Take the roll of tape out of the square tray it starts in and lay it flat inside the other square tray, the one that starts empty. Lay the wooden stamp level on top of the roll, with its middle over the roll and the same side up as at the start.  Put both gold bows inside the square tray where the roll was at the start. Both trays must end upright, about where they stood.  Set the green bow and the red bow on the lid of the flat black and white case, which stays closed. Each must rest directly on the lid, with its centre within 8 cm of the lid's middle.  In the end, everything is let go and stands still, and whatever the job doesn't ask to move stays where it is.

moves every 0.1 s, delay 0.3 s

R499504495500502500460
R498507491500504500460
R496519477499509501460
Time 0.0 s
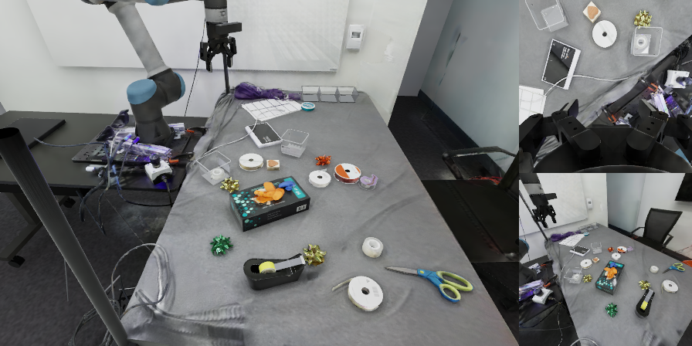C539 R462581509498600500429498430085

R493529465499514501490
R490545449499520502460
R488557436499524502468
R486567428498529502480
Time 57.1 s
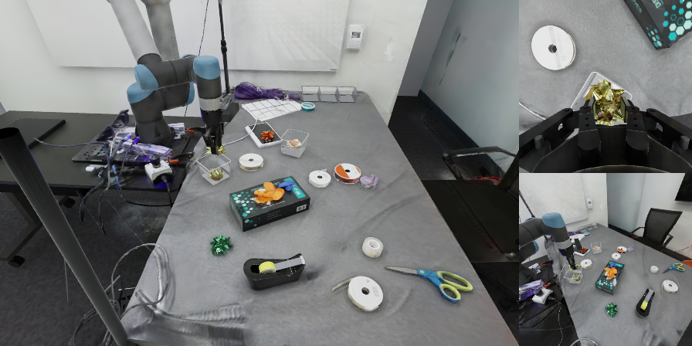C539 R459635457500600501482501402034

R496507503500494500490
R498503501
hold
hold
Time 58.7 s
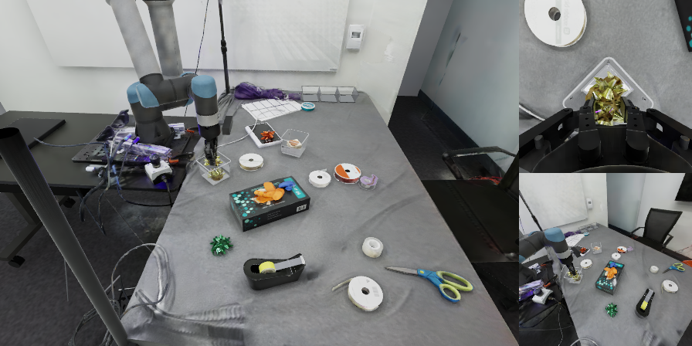C539 R456651460500600501497501400034

R501505500499500500540
R501502500499500500540
R501501500499500500534
R500500500500500500520
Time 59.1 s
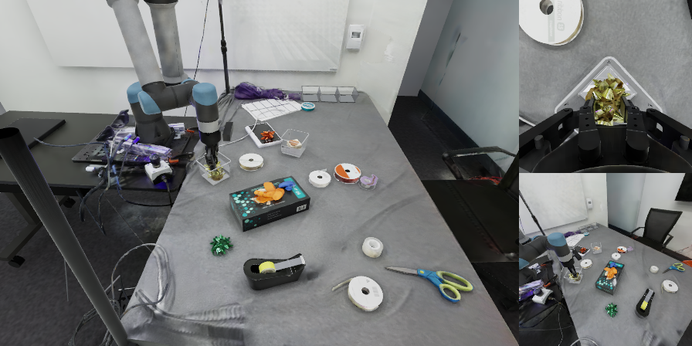C539 R456656460500600501497501400041

R500500500500500500507
hold
hold
hold
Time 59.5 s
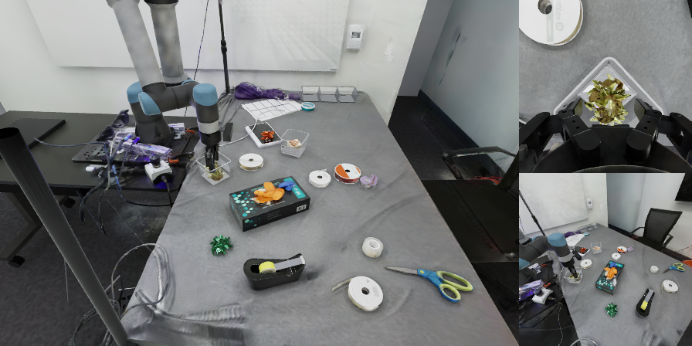C539 R456656459500600500497500400075

R500494500
R500488500
R500472500
R501456499
R502449493
R503446488
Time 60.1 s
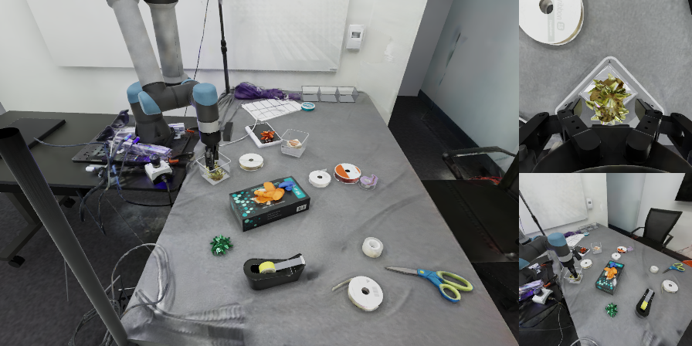C539 R456655460499600501497501400075

R506455468499501499510
R509465450499501499510
R512477428499501499510
R514485412500501499510
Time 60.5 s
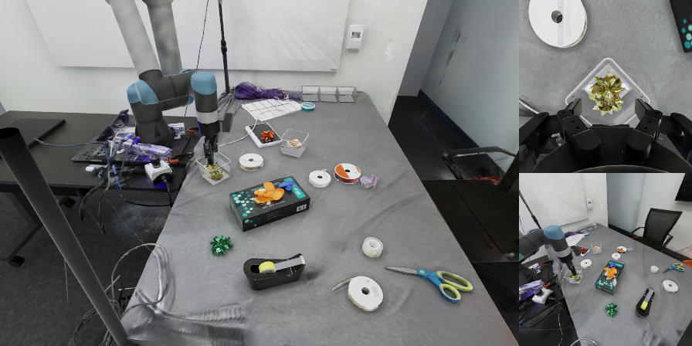C539 R456643458499600501497501400075

R516492401
R517496395500501500500
R517498392
R517499390500502500500
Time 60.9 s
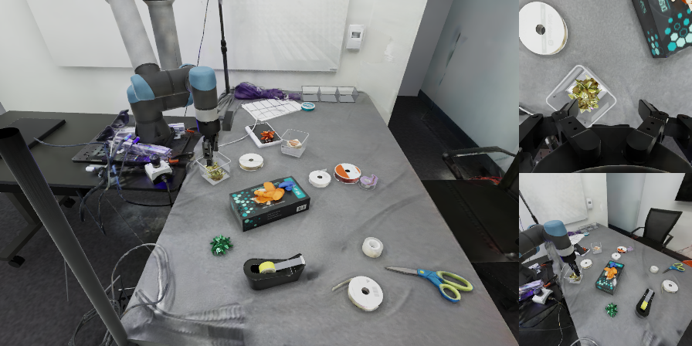C539 R460638438500600500496500400085

R517501390
R517503389
R516510391
R516517392500502500500
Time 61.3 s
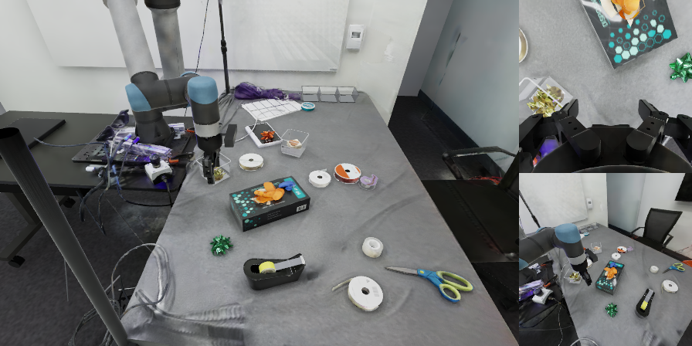C539 R465638413500600500495500400085

R514525404
R512532416
R509531437
R506528454
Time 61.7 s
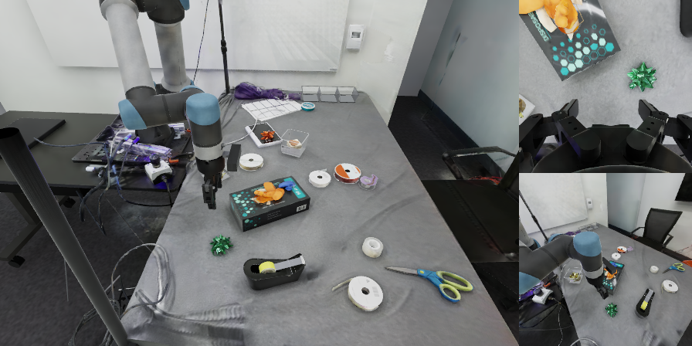C539 R469640390500600500494500400085

R503520471
R501513482
R500507490
R499503494
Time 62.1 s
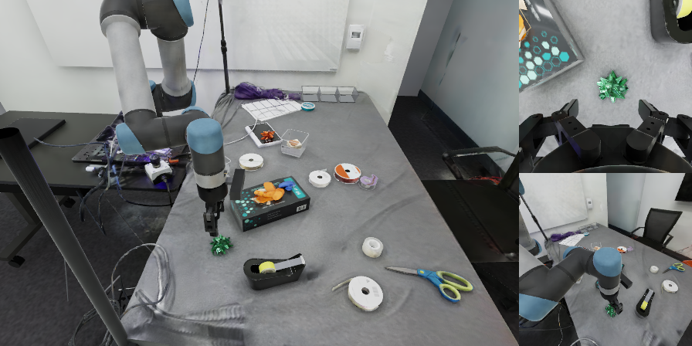C539 R471647376500600501494501400085

R499501496
R499499498
hold
hold
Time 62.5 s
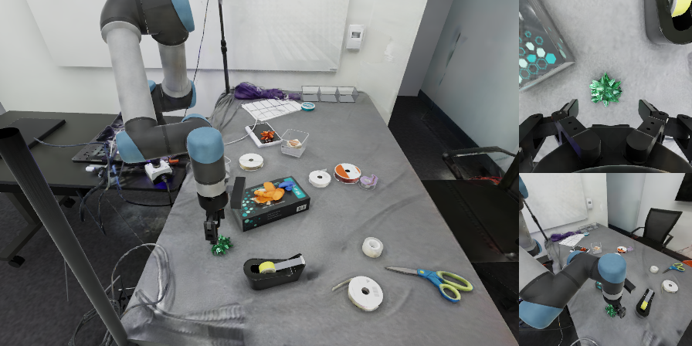C539 R471649374500600501493501400085

hold
hold
hold
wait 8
R501506501500504500500
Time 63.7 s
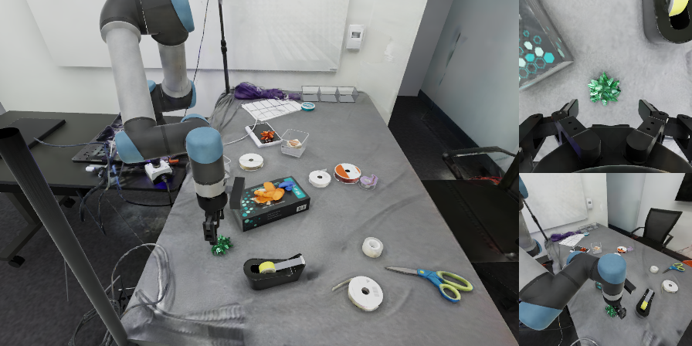C539 R471649373500600500493500400085

R501512503500508500500
R502526505500511500500
R503540507500513500500
R502547506500511500500
R502549505500508500500
R501542503500504500500
R501535502
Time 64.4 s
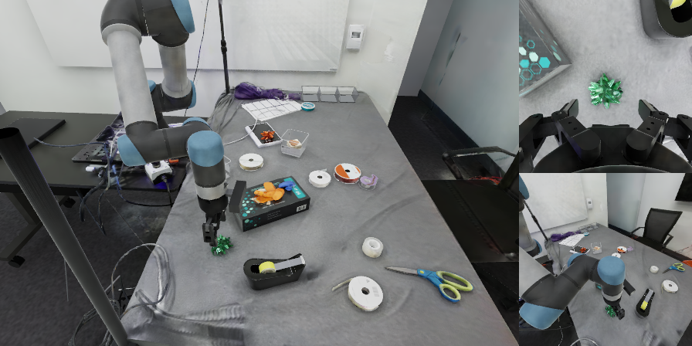C539 R472654374500600500484500401085

R501525502501501500460
R500517501501500500460
R500511501501500500460
R500508501
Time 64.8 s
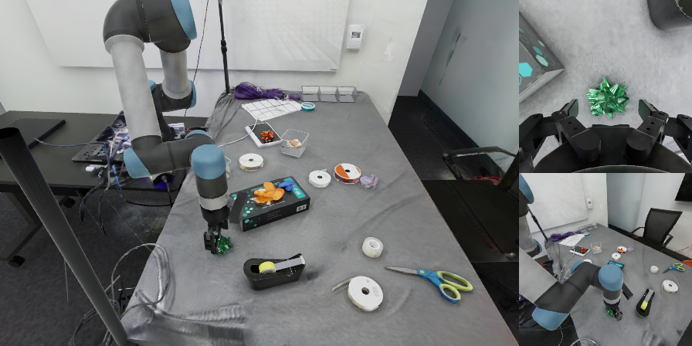C539 R472663375500600500480500402085

R500507501500500500466
R500506501500500500481
R500505501500500500493
R500504501500500500493
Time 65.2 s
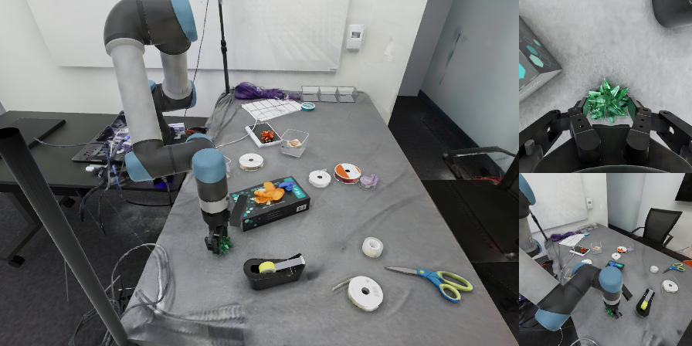C539 R472664375500600500480500402045

R500502500
hold
hold
hold
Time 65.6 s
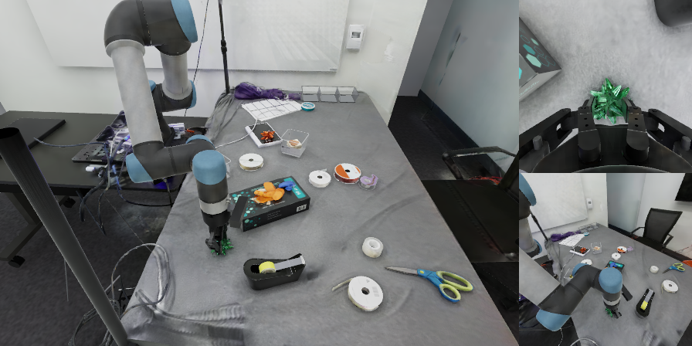C539 R472666375500600500480500402037

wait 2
R500493500500500500462
R500487500500500500462
R501470502500500500462
R501453503
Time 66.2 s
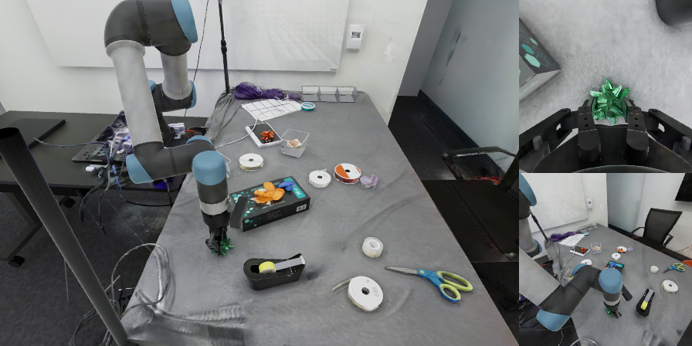C539 R472666375500600500480500402038

R505439517500502500466
R508430531500503500466
R512433553499505500466
R515439572499506500490
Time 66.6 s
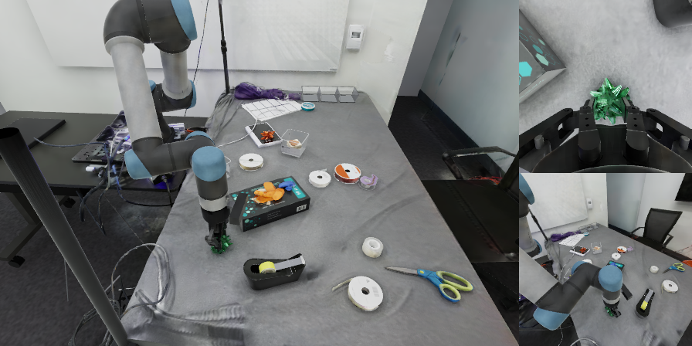C539 R472658377500600501480501402034

R518452588499508500490
R519463598499510500490
R520474604499512500490
R520482607499513500490
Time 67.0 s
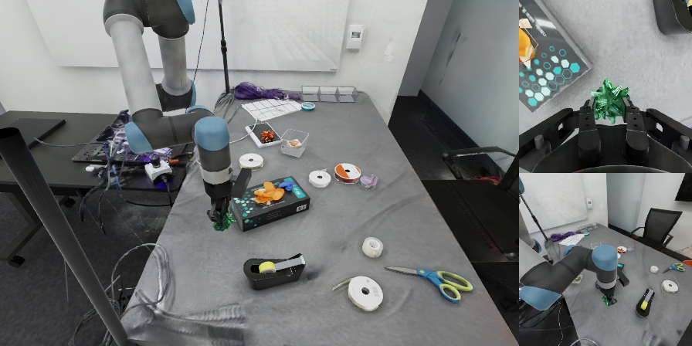C539 R475645390500600501476501403034

R520488608499514500490
R520492609499515500490
R520494609499516500490
R521495609499517500490
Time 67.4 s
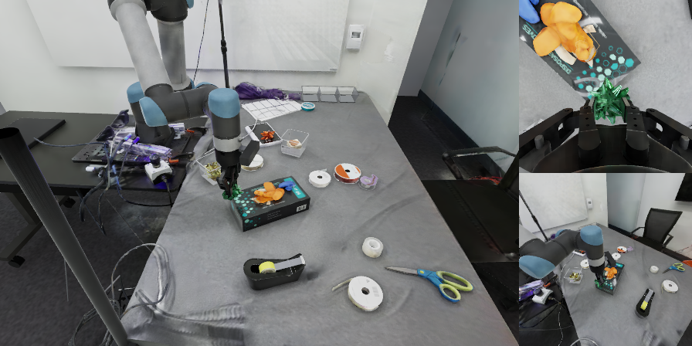C539 R480639418500600501465501406033

R521496609499518499490
R521496609499519499490
R521496609499519499490
R521497609499519499490
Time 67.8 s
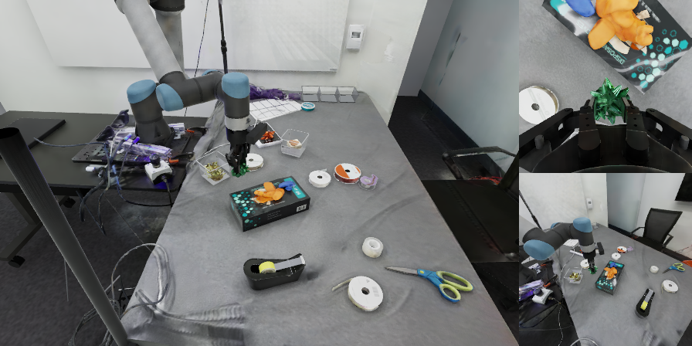C539 R484639441499600501454500411033

R521497609500518500490
R521497609500518500490
R520497609500518500490
R520497609499517499490
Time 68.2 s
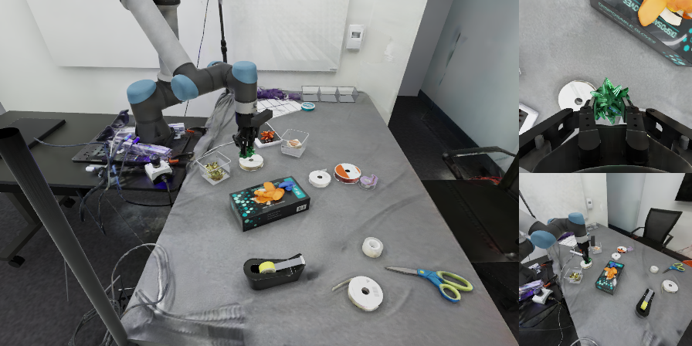C539 R489639468500600501441500420033

R520497610499516499490
R520497610499516499490
R521497610499514499490
R521497610500514499490
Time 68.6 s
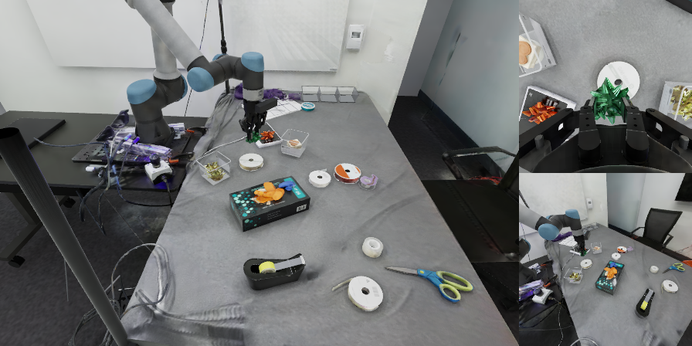C539 R495639497499600501428500430033

R521499608500512500490
R521500608500510500490
R519508595500508500490
R516516584500507500490
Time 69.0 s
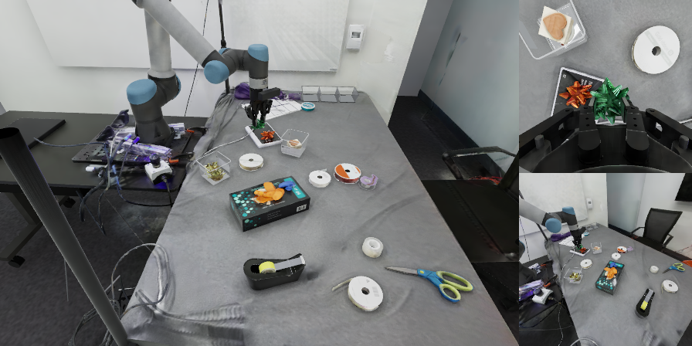C539 R499638520500600500421500438033

R512530560500505500490
R508543540500503499490
R505548523
R503550512
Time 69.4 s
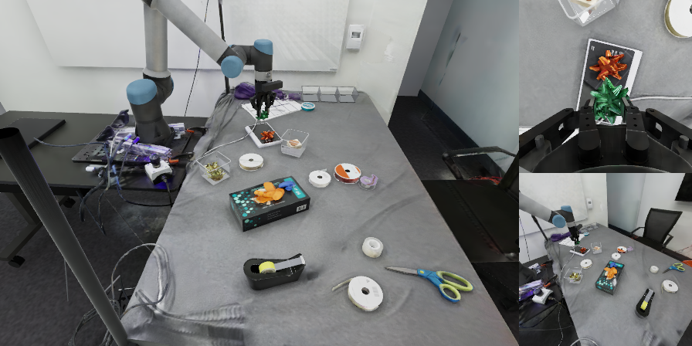C539 R503642544499600500417500444032

R502545506
R501539502
R500531501
R500524500
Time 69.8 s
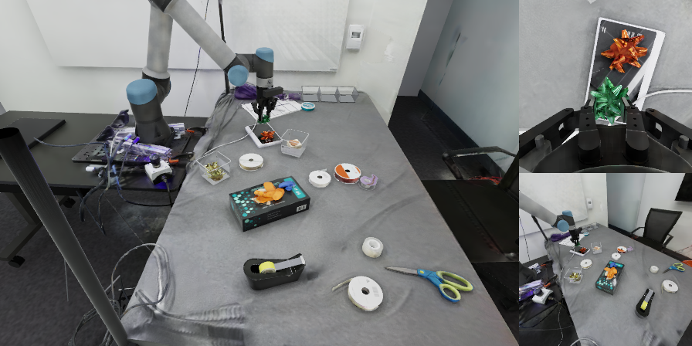C539 R504652548500600500417500445032

R500516500500500500540
R500509500500500500540
R500505500500500500540
R500502500500500500540
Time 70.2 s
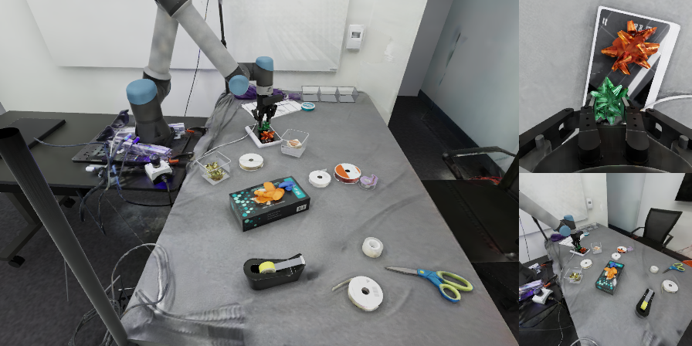C539 R504660548500600500417500445032

R500501500500500500540
R500500500500500500531
R500500500500500500516
R500500500500500500513
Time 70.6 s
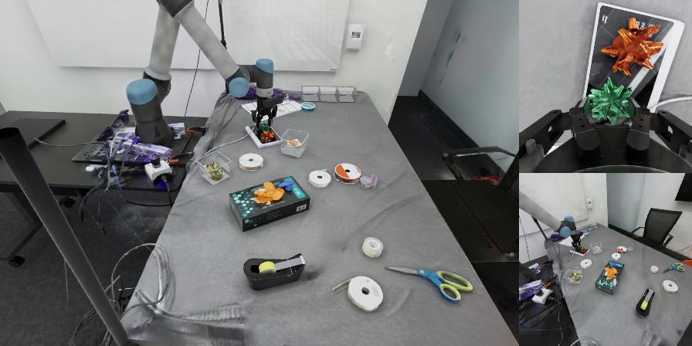C539 R504661548500600500417500445069

R500500500500500500507
hold
hold
hold
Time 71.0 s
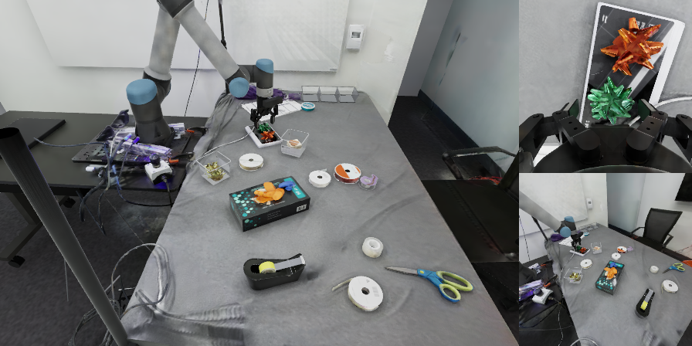C539 R504661548500600500417500445085

R500495500
R500490500
R500475500
R501460500
R501441500
R502425500
R502422500
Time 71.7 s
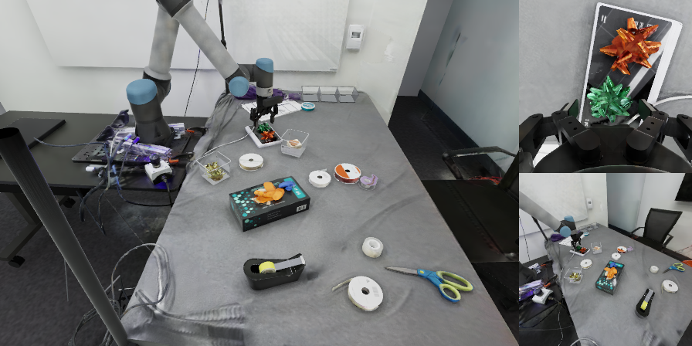C539 R504658548500600500417500445085

R501423500
R501436500
R501449500
R501465500
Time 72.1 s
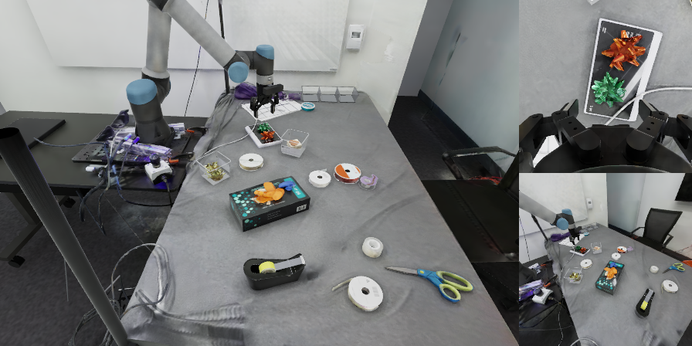C539 R504642548499600500417500445085

R501478500
R501486500
R501491500
R501493500
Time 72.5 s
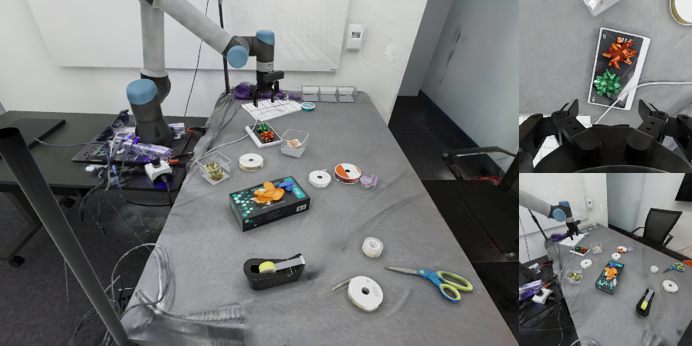C539 R504632548499600500417500445085

R501494500
R501495500
R501497500
R501498500
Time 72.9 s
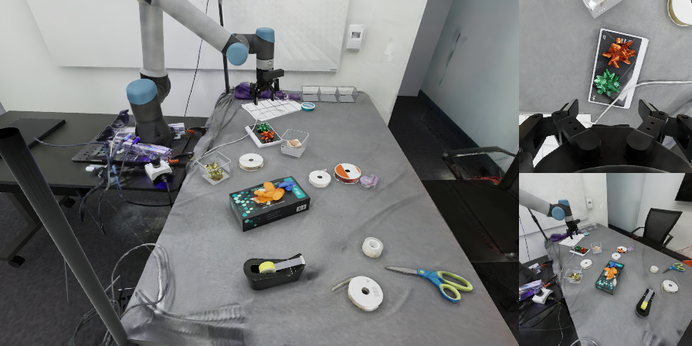C539 R504630548500600500417500445085

hold
hold
hold
hold
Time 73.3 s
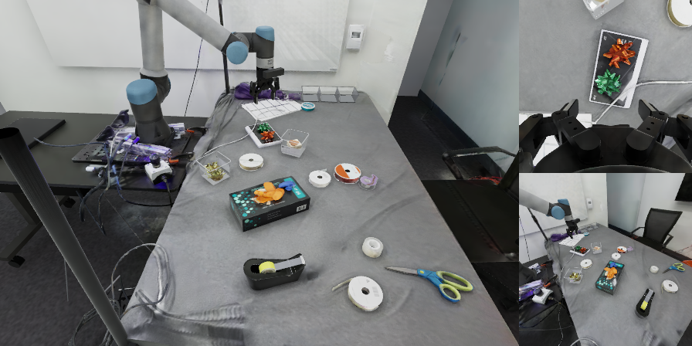C539 R504629548500600500417500445085

hold
hold
hold
hold
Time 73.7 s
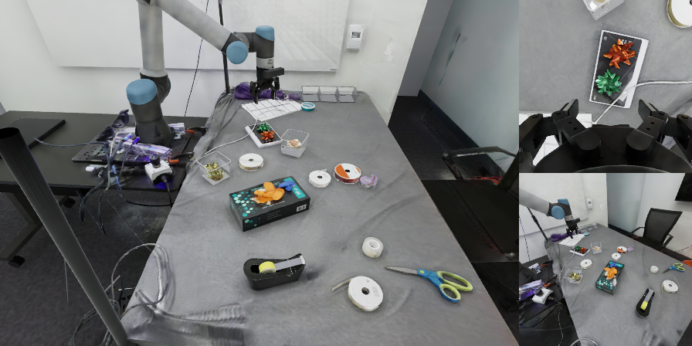C539 R504629548500600500417500445085

hold
hold
hold
hold
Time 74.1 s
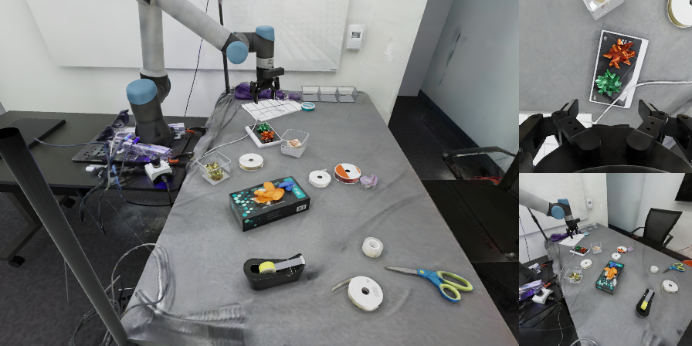C539 R504629548500600500417500445085

hold
hold
hold
hold
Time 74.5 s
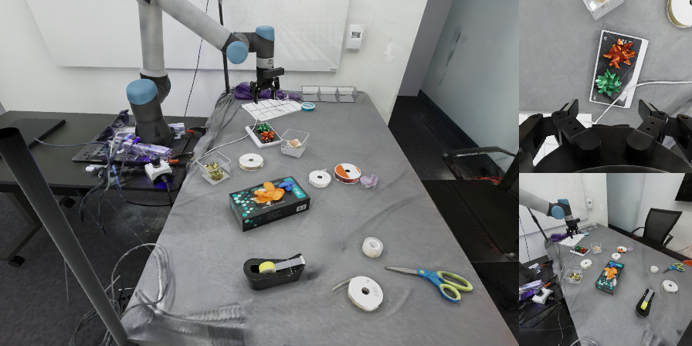C539 R504629548500600500417500445085

done
